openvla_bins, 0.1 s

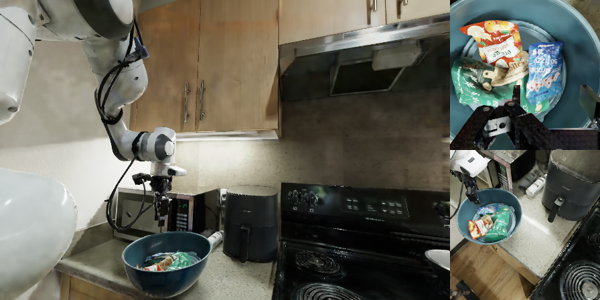R -243 265 669, -4 100 -8, -50 4 86, 66. Camera 428, 3 -100 7

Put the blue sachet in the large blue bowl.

128 126 128 128 128 128 189
